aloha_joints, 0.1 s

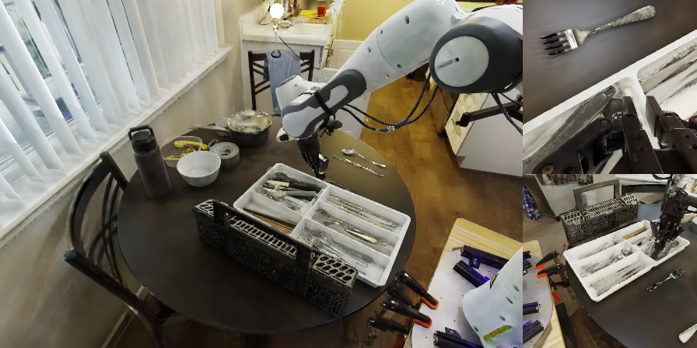R joints -9 37 -1 -99 -11 115 -73, 555 -145 94, -37 -14 -92, -88 35 30, 16. Camera 221 557 731, 50 -58 -64, -77 -64 -1
[-0.153, 0.637, -0.024, -1.729, -0.197, 2.011, -1.272, 0.18]

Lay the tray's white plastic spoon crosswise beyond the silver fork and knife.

[-0.098, 0.631, 0.009, -1.736, -0.250, 1.978, -1.328, 0.18]
